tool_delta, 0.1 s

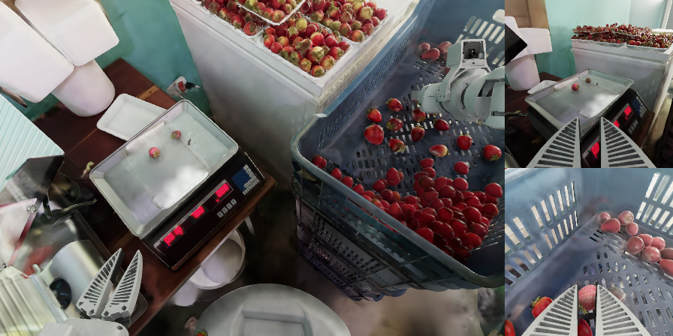R 366 609 458, 10 78 61, 99 -5 -9, 24. L -282 543 69, 7 41 91, 100 3 -9, 27. Camera 767, -8 91 41, 100 9 0

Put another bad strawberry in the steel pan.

R520501476500500500501 L500500500500500500501
